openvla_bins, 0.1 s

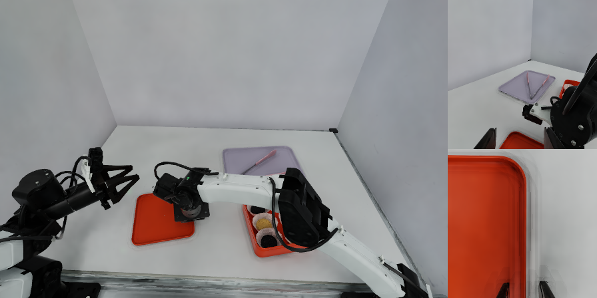R -102 212 733, -8 44 89, 98 -11 14, 25. L -246 66 589, 79 -39 48, 62 51 -60, 42. Camera 655, 1 -76 -64

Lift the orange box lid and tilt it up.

128 127 128 128 128 128 0 128 128 128 128 128 128 112
